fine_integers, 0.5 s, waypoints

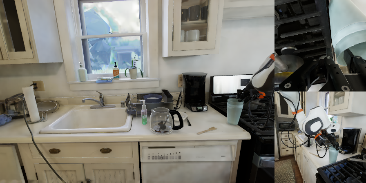R 440 -319 164, 48 -30 -83, 66 75 11, 29. Camera 49 677 453, 85 -47 -23, -49 -87 -4
44010,-31887,16441,9381,23706,-1402,2851

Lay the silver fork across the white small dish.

47920,-27376,22201,9687,24934,-1107,2824
